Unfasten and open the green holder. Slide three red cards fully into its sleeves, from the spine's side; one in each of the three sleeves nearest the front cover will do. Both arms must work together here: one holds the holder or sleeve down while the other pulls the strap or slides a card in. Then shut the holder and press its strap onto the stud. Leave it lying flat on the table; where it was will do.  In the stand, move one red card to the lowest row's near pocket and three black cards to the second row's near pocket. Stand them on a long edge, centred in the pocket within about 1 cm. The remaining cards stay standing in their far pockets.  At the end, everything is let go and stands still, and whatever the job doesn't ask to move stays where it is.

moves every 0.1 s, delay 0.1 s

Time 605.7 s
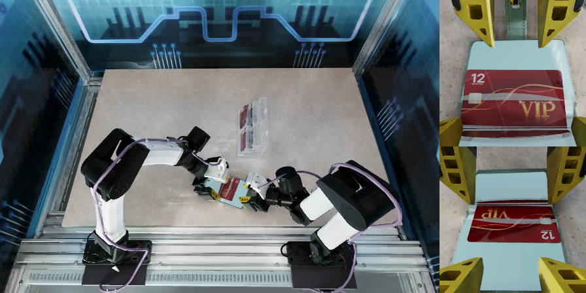C559 R515726346419550531535499594041 L500727351567570475465500406084

R501503498
R501503498 L498500501
R501503498 L498500501
R501503498
R501503498
R501503498 L500499500
R501503498 L502498499
R501503498 L502498499
R501503498 L501498500
R501503498 L501498500
R501503498 L501498500
R501503498 L501498500
R501503498 L501498500
R501503498 L501498500
R501503498 L501498500
R501503498 L502497500
R501503498 L503497499
R501503498 L504496499
R501503498 L505496499
R501503498 L504496499
R501503498 L504496499
R501503498 L504496499
R501503498 L504496499
R501503498 L504496499
R501503498 L504496499
R501503498 L504496499
R501503498 L504496499
R501503498 L505495499
R501503498 L506495498
R501503498 L507494498
R501503498 L508494497
R501503498 L508494497
R501503498 L507494498
R501503498 L507494498
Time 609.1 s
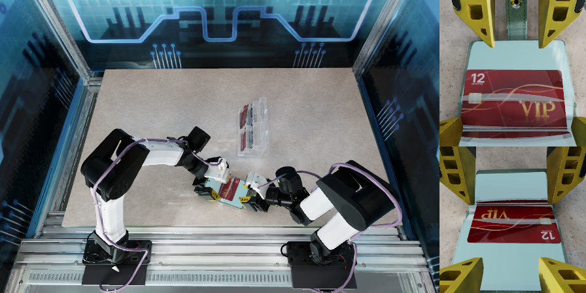C559 R515726346419550531535499594041 L500727351567570476466500406084

R501503498 L507494498
R501503498 L507494497
R501503498 L507494498
R501503498 L507494498
R501503498 L507494498
R501503498 L509491498501500500500
R501503498 L510488499502501498500
R501503498 L511485499502501497500
R501503498 L513482500503501496500
R501503498 L514479501503502495500
R501503498 L515476501503502494500
R501503498 L514477501503502494500
R501503498 L514477502503502493500
R501503498 L514477502503502493500
R501503498 L514477501503502494500
R501503498 L514477501503502494500
R501503498 L514477501503502494500
R501503498 L513477502503502494500
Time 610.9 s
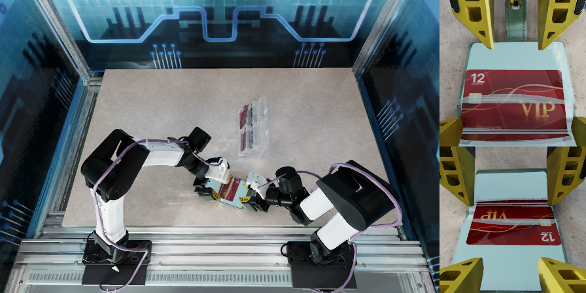C559 R515726346419550531535499594041 L501727351567570476465500406084

R501503498 L510478505503500494500
R501503498 L509479506502500493500
R501503498 L509480506502500493500
R501504498 L509483505502501493500
R502504498 L509486505502501494500
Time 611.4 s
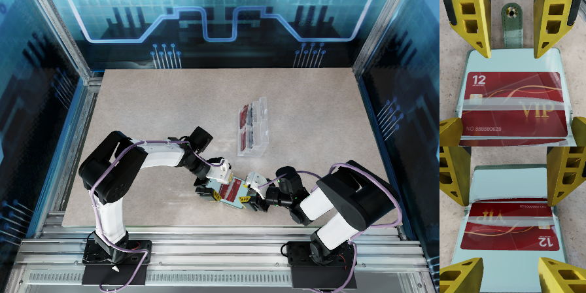C559 R515726346419549531535498594041 L502725350566571476465501406084

R502505497 L509489505502501494500
R502505497 L508491505501501494500
R502505497498500498500 L506493504501501495500
R502506497497500498500 L505494503501501496500
R502506496497500498500 L504496503502500497500
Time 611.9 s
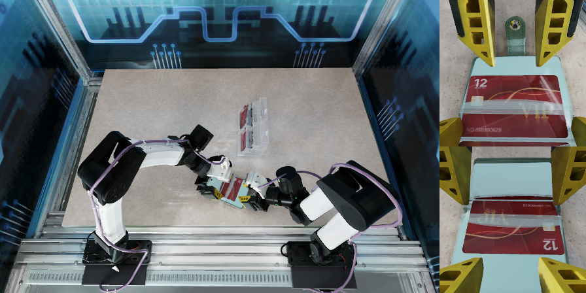C559 R515726347419549532535498594041 L503723351568569476465502406084

R502506496497500498500 L503497503502500497500
R502506496497500498500 L503497503
R503507497497500498500 L502498502
R503507497497500498500 L502499502
R502507497497500498500 L502499502
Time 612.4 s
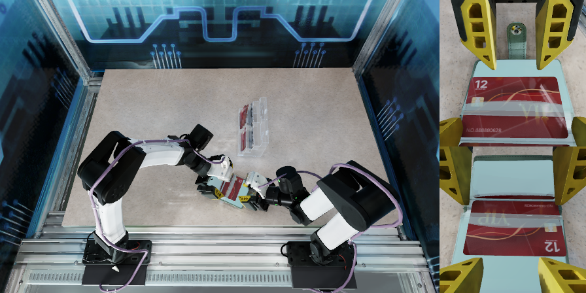C559 R515725347419549532535498594041 L504722351569568476465502406084

R502507496497500498500 L502499502
R502507496497500498500 L501501502501500500500
R502507496497500498500 L500503501501499501500
R503507496497500498500 L500505501500499503500
R503507497497500498500 L499507500500498504500
R503507497497500498500 L498509500499498505500
R502507496497500498500 L497511499499498506500
R502507496497500498500 L497513499499498506500
R502507496497500498500 L496514499499498506500
R502507496497500498500 L496516499499498506500
R502507496497500498500 L495518500499498506500
R503507497497500498500 L495517499499498506500
R503507497497500498500 L495517499499498506500
R503507496497500498500 L495518499499498506500
R502507496497500498500 L495518499499498506500
R502507496497500498500 L495517499499498506500
R502507496497500498500 L495517499499498506500
R502507496497500498500 L495517499499498506500
R503507496497500498500 L495517499499498506500
R503507497497500498500 L495519500499498506500
R503507497497500498500 L495522500499498506500
R502507496497500498500 L494522500499498506500
R502507496497500498500 L494522500499498506500
R502507496497499498500 L494521500499498506500
R502507496497500498500 L494521499499498506500
R502507496497499498500 L494521499499498506500
R502507495497499498500 L494521499499498506500
R502507496497500498500 L494521499499498506500
R502507495497499498500 L494521499499498506500
R502507496497499498500 L493523499499498506500
R502507496497500498500 L492524499499498506500
R502507495497499498500 L492526499499498506500
R502507495497499498500 L491527499499498506500
R502507496497499498500 L490527498499498506500
R501507495497499498500 L490526498499498507500
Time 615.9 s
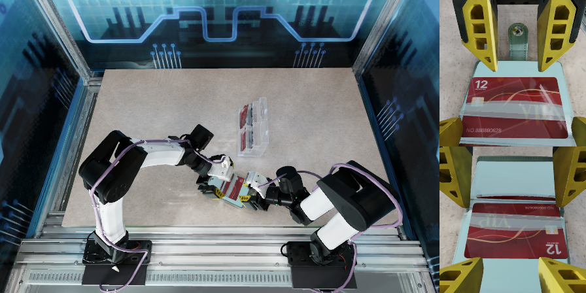C559 R515725347419549533536497593041 L504723351570567476465503406084

R501507495497499498500 L489526497499498507500
R501507495497499498500 L489526497499498508500
R502507495497499498500 L489526497499498508500
R502506495497499498500 L488524497499498508500
R501506495497499498500 L488523497499498508500
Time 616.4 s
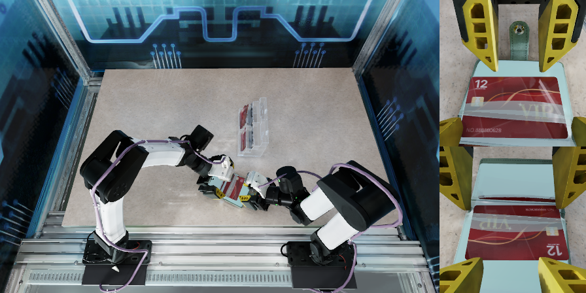C559 R515726347419549533536497593041 L505723351571567476465503406084

R501506495497499498500 L488523497499498508500
R502506495497499498500 L491517498499499508514
R502506495497499498500 L493510498499499508508
R501505495497499499500 L492506498498499508505
R500502496 L488505495496499510500
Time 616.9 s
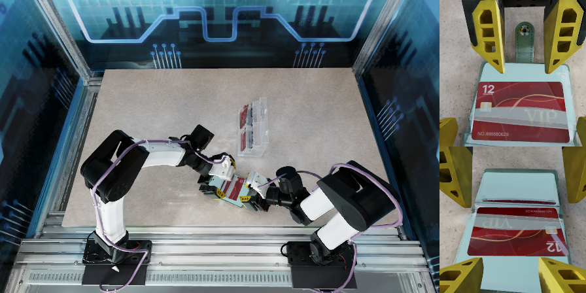C559 R516726347420550533537498593041 L506723352572566478466506406092

R500503496 L485505493495499510500
R500503496 L483505490494499511500
R500503496 L479506490494499512500
R500503496 L476506490494499512500
R500503496 L475505491495499511500
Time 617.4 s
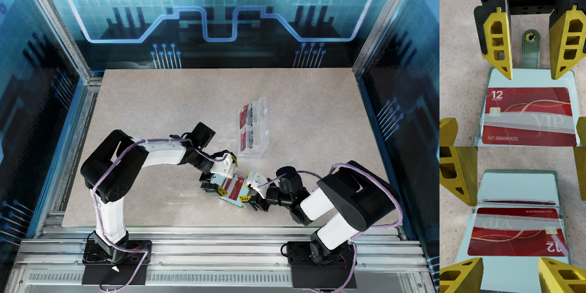C559 R516726347420550533537498593041 L507721354572565478465507406092

R500503496 L474505491495499511500
R500503496 L472504493496499510500
R500503496 L472504492496500510500
R500503496 L474505490495500510500
R500503496 L477506487495501510500
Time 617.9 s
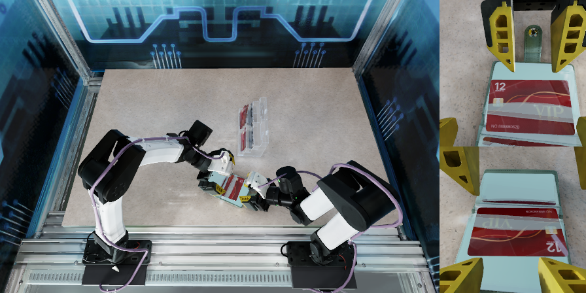C559 R516726347420550533537498593041 L505720355572566479467507406092

R500503496 L479507486495501510500
R500503496 L480506486495501509500
R500503496 L480506487495501509500
R500503496 L480506487495501509500
R500503496 L481507487495500509500
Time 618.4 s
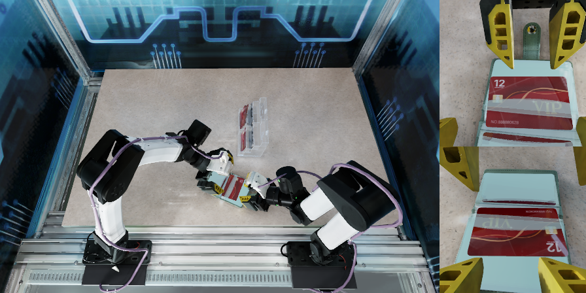C559 R516726347420550533537498593041 L504720355572566479466507406092

R500503496 L484509487494500509500
R500503496 L486511488494499509500
R500503496 L487512489494499508500
R500503496 L490510491495499506500
R500503496 L493507493496499505500
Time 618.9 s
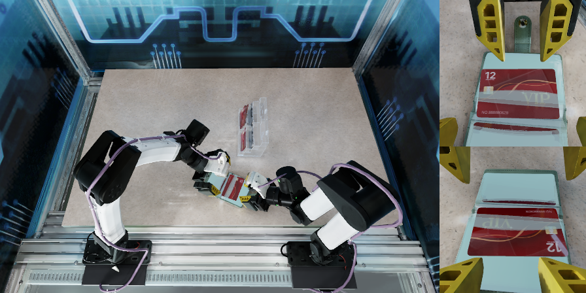C559 R516726347420550533537498593041 L501720353569569478465504406092

R500503496 L495505495497500503500
R500503496 L498503497
R500503496
R500503496
R500503496
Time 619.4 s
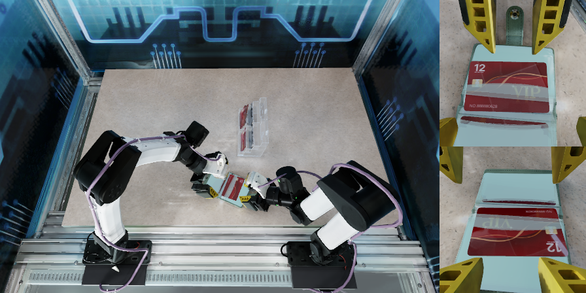C559 R516726347420550533537498593041 L499722352566571476466500406092

R500498497498500499500 L501502501500501499490
R500493497498501498500 L502503502500502499490
R500489498497503498500 L502504503499503499484
R498484500498503499500 L503505504499504498489
R495478504500503501500 L504506505498505498484
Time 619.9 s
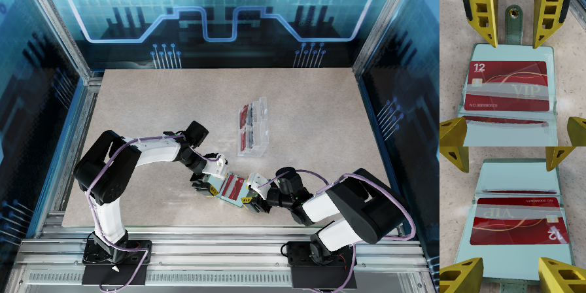C559 R517727346423555533539499592041 L499722352566571476465501406078

R491472508502503504500 L506504505498505497489
R487467512505503507500 L507501505498504497494
R484466515506501509500 L508500503498505496489
R482466517507500510500 L508501503497505496489
R481465518508499511500 L508502503497505496488
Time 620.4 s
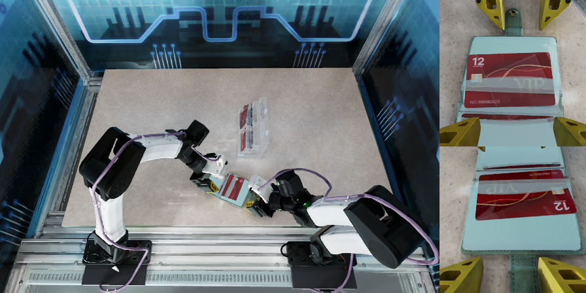C559 R521729342430564532543502590041 L498724353565572473461501408057

R480464519510499512500 L507503503497504496493
R479464518510499512500 L507503501497503496500
R479464519510499512500 L507504501497502496500
R481466517510499512500 L507503501497502496500
R486474513508498510500 L507501501497502496500
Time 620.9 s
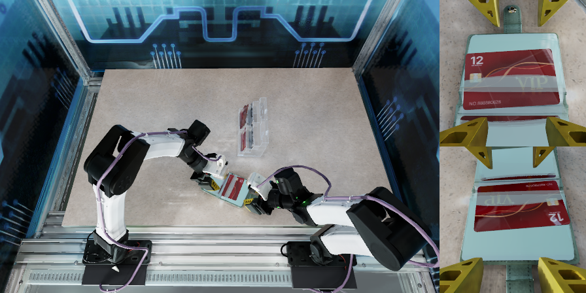C559 R520727343430563533544502590041 L499726354564571471458501409045

R490482507506498507500 L507500502498501496500
R492486505505498505500 L507499502498501496500
R494489505504499504500 L507499502498501497500
R496493503503499503500 L507499502498501497500
R498497501 L506499503498501497500
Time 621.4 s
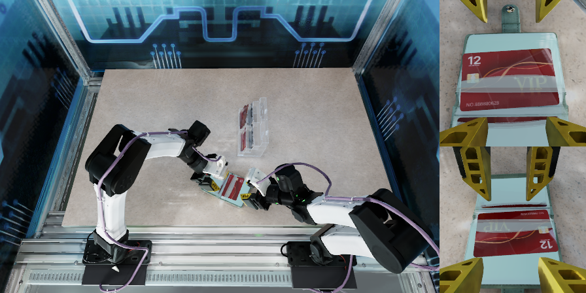C559 R517721347425556536543500590041 L499726354564570470457500410045

L505498502
R501502499 L503499501
R501503499
R501503499
R501503499
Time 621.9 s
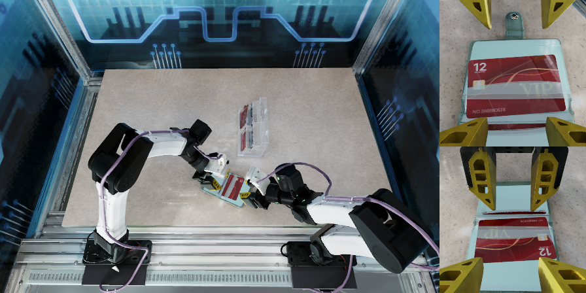C559 R516720347424554536543499590041 L501726354566568468456500410045

R501503499
R501503499
R501503499
R501503499
R501503499
R501503499
R501503499
R501503499
R501502499
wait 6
R507502497499500497500
R514502494497500494500 L500501499
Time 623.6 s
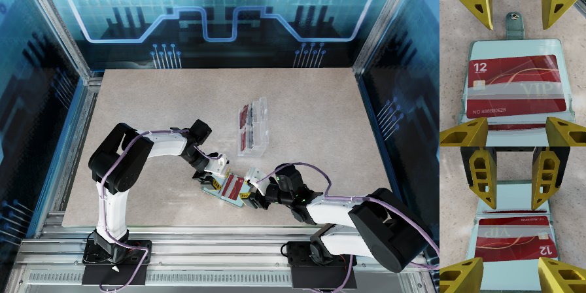C559 R516720347424555536542500591041 L501726354566568468456500410045

R519503492496500492500 L500502499
R520503492496500491500 L500503499
R515506493495500492500 L500503499
R511508495496499494500 L500503499
R508508498498500496500 L501502499
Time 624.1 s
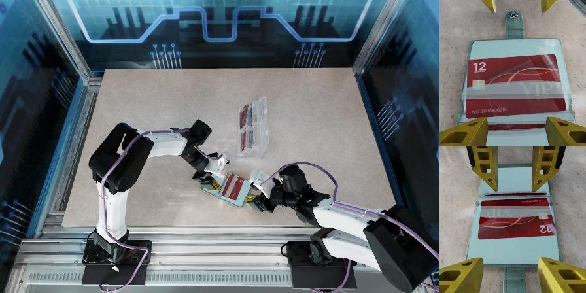C559 R521721344428561534542500591041 L501726354566568468456500410045

R506506500 L501502499
R505508500
R505511499
R505512500
R504508500
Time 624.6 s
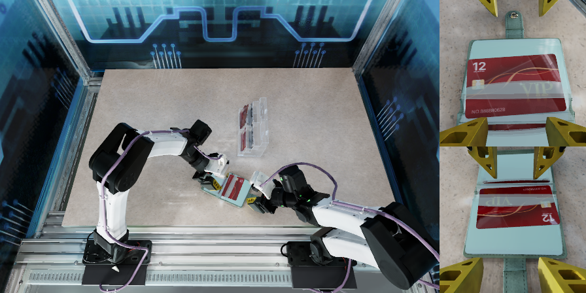C559 R522724343430564532542500591041 L501726354566568468456500410045

R503503502
R502500502 L499502499
R502501502 L499502499
R503502501 L498502498
R503502500 L498502498
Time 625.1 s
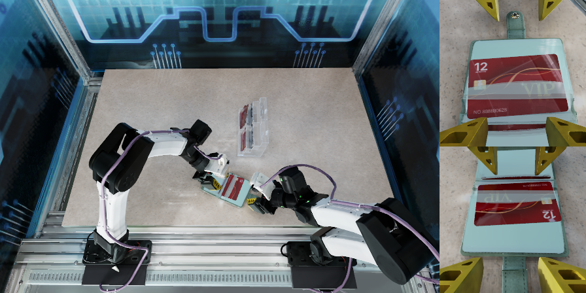C559 R522725343430563533543500591041 L501726354566568468456500410045

R502502500 L498501499
hold
hold
hold
hold
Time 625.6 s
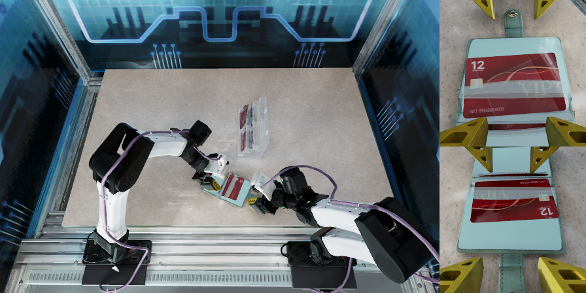C559 R523726344430563534543499590041 L500727354566568468456500410045

hold
R499502499 L501500500
R499503499 L501501500
R499504500
R498504500
R498501501
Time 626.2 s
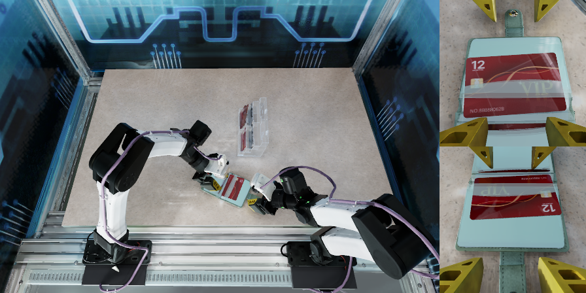C559 R523727343431564533543500590041 L501727354566568468457500410045

R498499501
R498498501
R498498500
hold
hold
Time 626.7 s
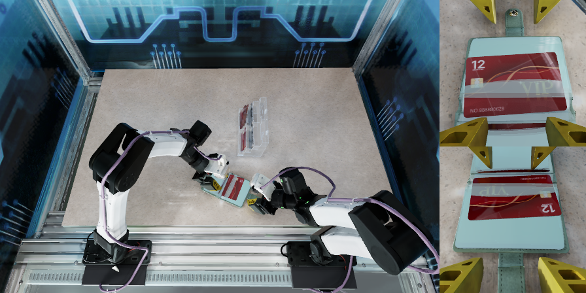C559 R523727344430563534543499590041 L500727354566568468457500410045

hold
R497500502
R494499503
R492499504
R490497506
R490496509
R490494512
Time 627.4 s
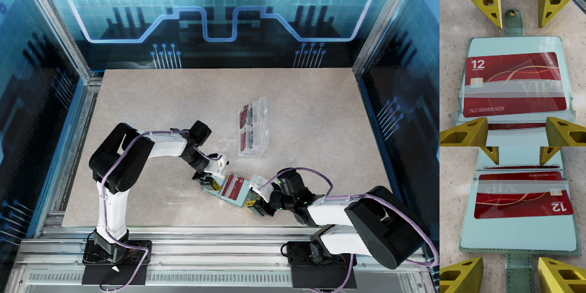C559 R521729342430564531541501591041 L500727354566568468457500410045

R489492515502502501500
R489491516503502501500
R491491514503502501500
R493492512503503501500
R495493511502503500500
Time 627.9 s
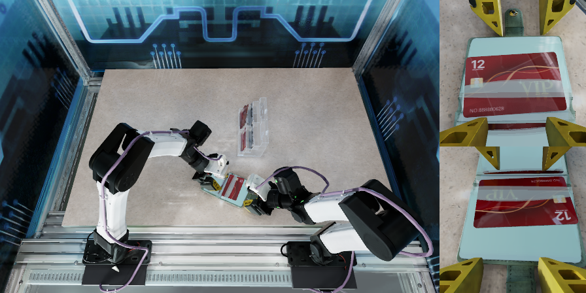C559 R519729343430564530540501591041 L500727354566568468457500410045

R495493511502503500500
R495494511502502500500
R495494510502502500500
R497495508
R499498504
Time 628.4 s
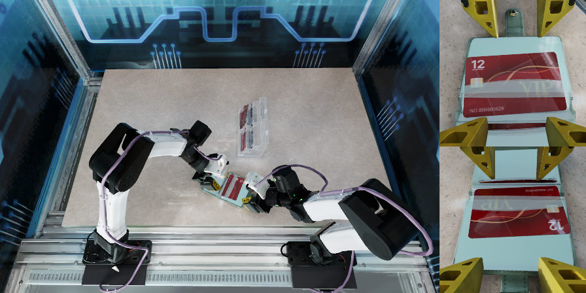C559 R518728345430563532542500591041 L500727354566568468457500410045

hold
hold
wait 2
R500502499
R500504499
R499504499
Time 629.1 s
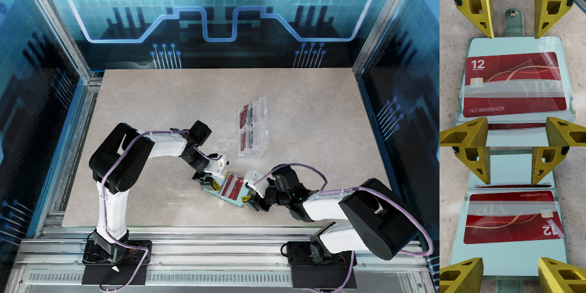C559 R518727346430563533543499590041 L500727354566568468457500410045

R498502501
R496500502
R495500502
R495500502
R494500502
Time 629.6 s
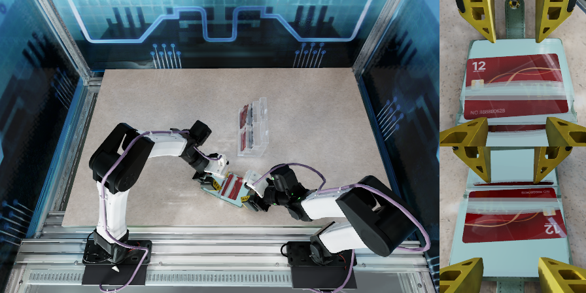C559 R518728346431564533543500590041 L501727354566568468457500410045

R495499502
R495499502
R496500502
R496500501
R497500501
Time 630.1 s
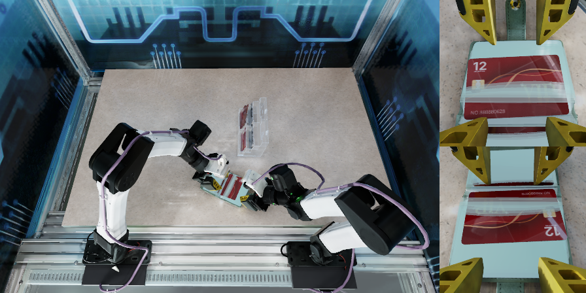C559 R517728347431564533543500590041 L501727354566568469457500410045

R497500501
R497500501
R497500501
R496500501
R495500502
R495500502
R494500502
R493499502
R494500502
R495500502
R495500502
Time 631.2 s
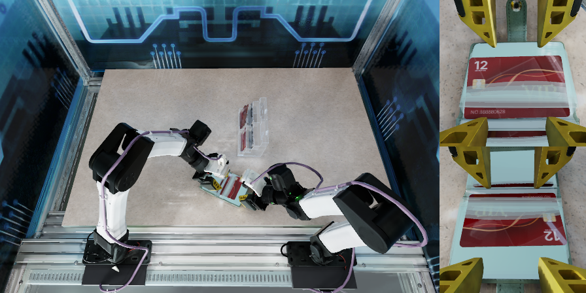C559 R516728347431564533543500590041 L501727355566568469457501410045

R495500501
R495500501
R496500501
R496500501
R496500501
R496500501
R495500501
R494500502
R494500502
R493500502
R493500502
R492500503
R493500502
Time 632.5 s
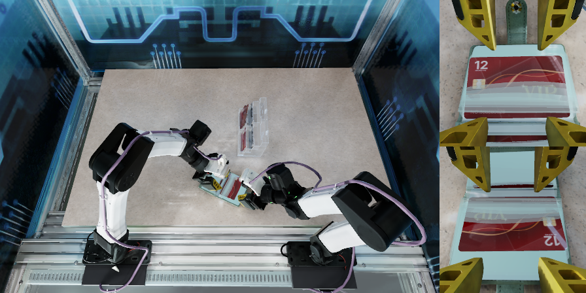C559 R515728348431564533543500590041 L501727355566568469457501410045

R495501501
R496501500
R499502500
R499502500
R499502500
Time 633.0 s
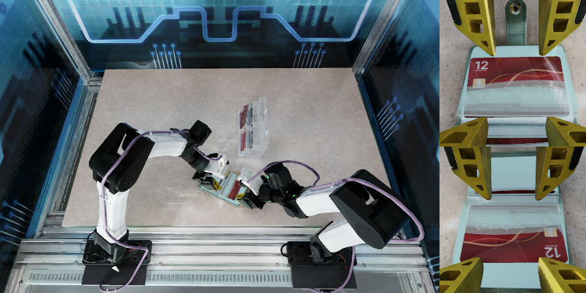C559 R514727348430563533542500591041 L501727354566568469457501410045

R499502500
R499502499
R500498499 L499496500
R500494499 L497493501
R500490499 L495490502
R500486499 L494486503
R501483499 L495481506
